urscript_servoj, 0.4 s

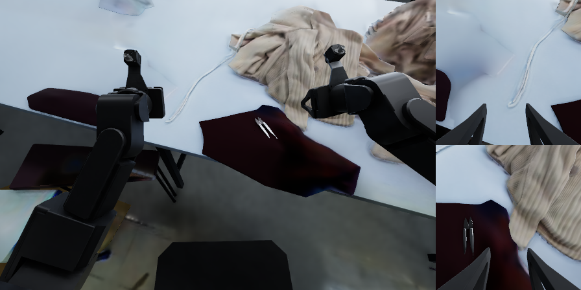R joints -30 45 44 -115 -45 -32 64, 563 -222 141, 62 17 -77, 28 -96 2, 44. L joints 15 -18 -22 110 10 26 -68, 588 192 135, 79 -1 -62, -1 -100 0, 47. Torso joints 60. Base. Camera 220 27 507, 51 -1 -86, -2 -100 0
servoj([-0.5156, 0.7928, 0.7609, -2.0048, -0.7918, -0.5522, 1.1194]) # right
rq_move(144) # right
servoj([0.2625, -0.3056, -0.3870, 1.9282, 0.1772, 0.4482, -1.1852]) # left
rq_move(136) # left
set_torso([0.060])
set_base([0.000, 0.000, 0.0000])

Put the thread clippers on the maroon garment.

servoj([-0.5156, 0.7942, 0.7607, -2.0089, -0.7944, -0.5522, 1.1194]) # right
rq_move(139) # right
rq_move(134) # left
set_base([0.000, 0.000, -0.0024])
